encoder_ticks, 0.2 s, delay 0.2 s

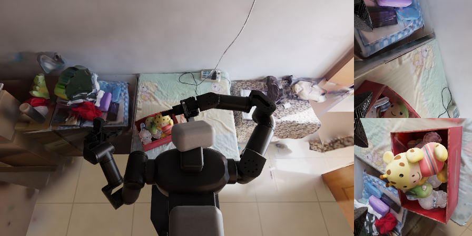R joints -94 -32 90 -114 34 -23 51, 410 111 303, 29 54 -79, -48 80 37, 92. L joints 13 16 46 -133 -18 54 -80, 374 448 222, 75 -29 -59, -38 -92 -3, 92. Camera -187 48 1382, 46 1 -89, 0 -100 -1
979,1683,3075,754,2429,1787,2632,92,2193,2231,2569,537,1846,2661,1135,92

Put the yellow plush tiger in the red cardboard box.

done
